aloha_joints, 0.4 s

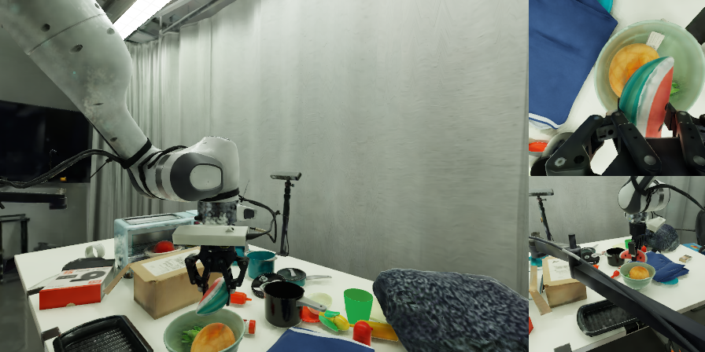R joints 4 6 2 -130 0 137 -33, 523 52 143, -1 0 -100, -64 77 1, 47. Camera 192 -406 429, 72 69 -3, 69 -72 1
[0.063, 0.106, 0.034, -2.275, -0.004, 2.385, -0.581, 0.53]

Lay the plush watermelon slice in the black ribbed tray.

[0.094, 0.032, 0.094, -2.370, -0.001, 2.412, -0.500, 0.07]
